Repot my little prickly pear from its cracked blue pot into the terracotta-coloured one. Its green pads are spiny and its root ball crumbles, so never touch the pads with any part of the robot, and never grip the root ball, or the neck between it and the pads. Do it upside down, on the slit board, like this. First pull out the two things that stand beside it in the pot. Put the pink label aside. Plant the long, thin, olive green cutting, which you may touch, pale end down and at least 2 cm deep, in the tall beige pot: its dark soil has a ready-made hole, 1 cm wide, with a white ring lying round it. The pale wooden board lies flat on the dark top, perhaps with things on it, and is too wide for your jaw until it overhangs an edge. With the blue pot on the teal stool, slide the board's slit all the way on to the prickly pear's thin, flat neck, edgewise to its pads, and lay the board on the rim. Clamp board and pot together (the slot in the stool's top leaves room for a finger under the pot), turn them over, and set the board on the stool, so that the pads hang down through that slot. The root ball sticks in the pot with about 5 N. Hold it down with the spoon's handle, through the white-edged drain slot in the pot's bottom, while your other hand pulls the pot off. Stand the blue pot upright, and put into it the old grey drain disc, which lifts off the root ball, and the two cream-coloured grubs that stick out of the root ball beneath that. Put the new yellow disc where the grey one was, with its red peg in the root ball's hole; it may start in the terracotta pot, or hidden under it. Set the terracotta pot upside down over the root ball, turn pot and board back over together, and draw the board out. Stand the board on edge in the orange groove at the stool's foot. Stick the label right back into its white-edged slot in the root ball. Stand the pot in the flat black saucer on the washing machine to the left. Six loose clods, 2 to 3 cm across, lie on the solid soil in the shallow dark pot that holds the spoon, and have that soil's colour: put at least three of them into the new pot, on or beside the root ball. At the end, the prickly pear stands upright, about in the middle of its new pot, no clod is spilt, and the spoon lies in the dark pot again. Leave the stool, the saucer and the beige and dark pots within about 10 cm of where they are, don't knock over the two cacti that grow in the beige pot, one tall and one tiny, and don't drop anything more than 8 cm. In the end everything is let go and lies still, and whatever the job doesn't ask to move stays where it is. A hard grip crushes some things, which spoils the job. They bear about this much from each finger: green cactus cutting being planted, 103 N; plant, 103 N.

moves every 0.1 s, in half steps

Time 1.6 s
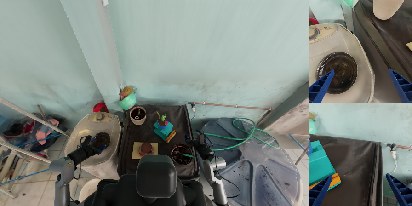C549 R582731371475529592597499526102e603737246 L400735345533559574592498461102e390727240

R470488503503488503460 L500500500500500500460
R443478507506478503460 L500500500500500500460
R447478509507480502460 L500500500500500500460e489472480
R446478507506480503460 L500500500500500500460e487462474
R436476508506476503468 L499506496499500501468
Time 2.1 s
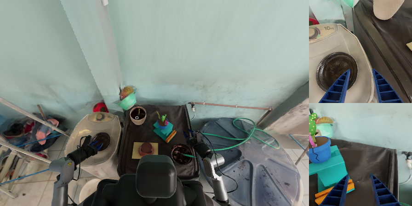C549 R569726372459524588591500542034e605736250 L400735345533559574592498461035e389724238

R445478508506480503485 L500502500500500500484
R446478510506480503500
R436474508507474504500 Le489468483
R446478507506478503500 Le491468481
R447478509506480503500 L500504497
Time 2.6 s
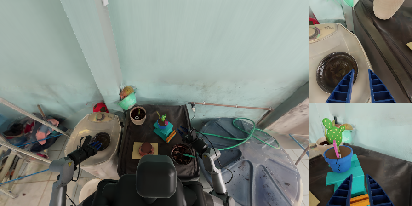C549 R554721374442518579580500559025e607734259 L400735345533559574592498461026e388721236

R442478508506478503500
R446480507506480503500
R470488503501488501500
R476492504501490501500
R473490504503490500500 Le496484493
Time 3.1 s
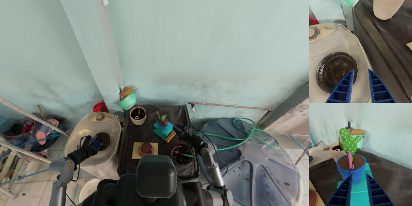C549 R544717376431514571572499570025e606734267 L400735345533558574592498461026e388720235

R472490502501490501500 Le496486493
R476492501501492501500
R483494502501494501500
R484496501501494501500
R487496501501494501500
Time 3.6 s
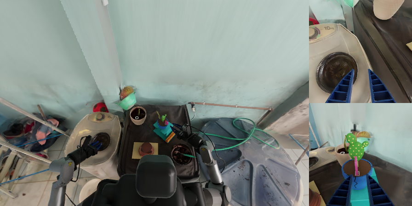C549 R540715376427512567568499574025e606734271 L400735345533559574592498461026e388719235

R489498500
R489498500500496500500
R489496500
R490496501500496500500
R493500501
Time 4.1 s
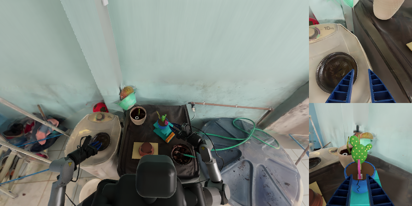C549 R537714377425512565565499576025e605734273 L400735345533559574592498461026e387719235

R497502500
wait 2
L500500503e500502503
L507500510500500494500e500508511
L515502522502502490500e499516523
L522502532502502484500e501524533
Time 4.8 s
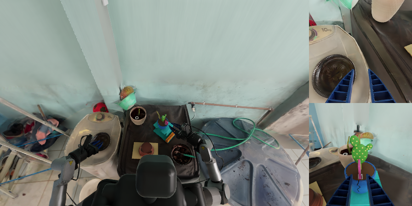C549 R537714377425512565565499576025e605734273 L402735348536557574591494460026e387721238

L533502543503504480500e502532545
L544502552503506477500e503536555
L556500559502508476500e505536567
L569496567501510475500e508536578
L583490573499512473500e512532588
